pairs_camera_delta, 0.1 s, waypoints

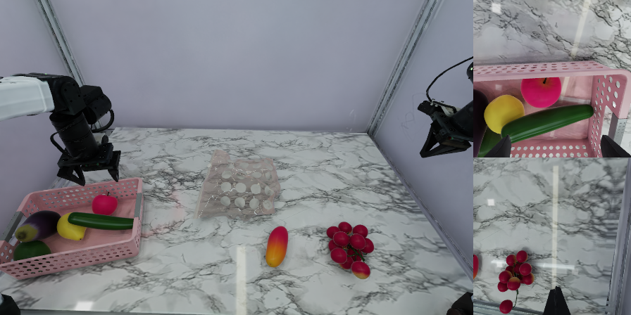R 440 -12 544, -21 57 79, 98 17 14, 0. L -349 55 597, -5 74 67, 98 -10 18, 79. Camera 574, 2 -76 -65

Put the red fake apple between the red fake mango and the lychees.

R: position x=+0 y=+0 z=+0 rotation rx=+0.1 ry=-0.3 rz=-0.1 | L: position x=-10 y=+19 z=+10 rotation rx=-2.8 ry=+1.7 rz=+0.0 grip=+1
